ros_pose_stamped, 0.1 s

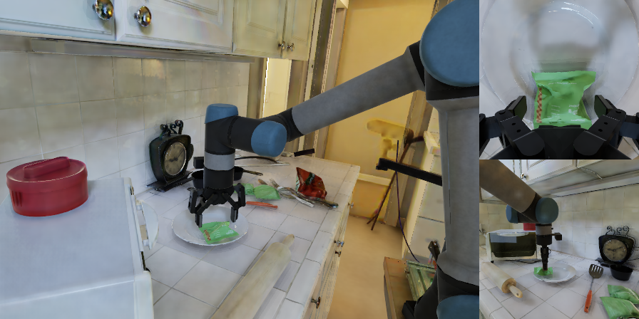R 533 -187 57, 0 0 -100, -92 -38 0, 85. Camera 496 523 461, -2 -95 -31, -100 0 6
pose: {position: {x: 0.5335, y: -0.1867, z: 0.0566}, orientation: {x: 0.832, y: -0.555, z: 0.000, w: 0.000}}
gripper: {position: 0.0849}

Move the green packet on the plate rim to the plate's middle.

pose: {position: {x: 0.5313, y: -0.1862, z: 0.0468}, orientation: {x: 0.832, y: -0.555, z: -0.003, w: 0.000}}
